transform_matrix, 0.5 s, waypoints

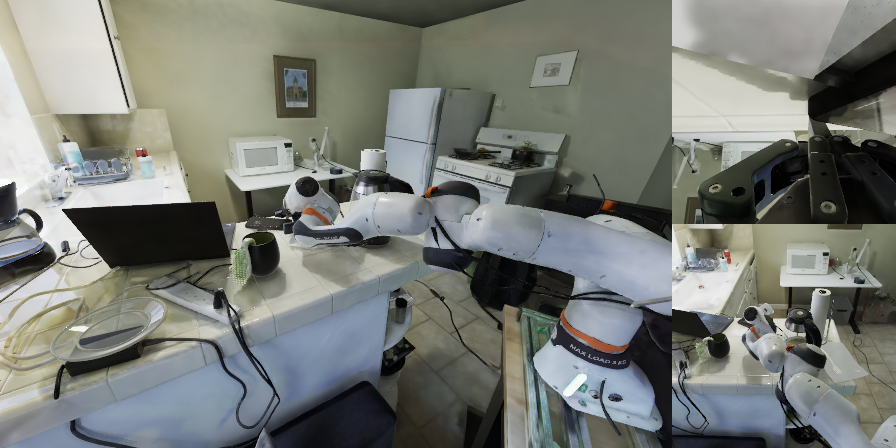R 953 -105 337, 66 -46 -59, 57 82 0, 0. Camera 269 674 771, 46 -79 -42, -86 -51 1
matrix: -0.486 0.572 0.660 0.953 0.339 0.820 -0.461 -0.105 -0.805 0.000 -0.593 0.337; gripper: 0.000

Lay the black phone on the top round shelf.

matrix: -0.583 0.524 0.621 0.929 0.351 0.852 -0.389 -0.057 -0.733 -0.009 -0.680 0.334
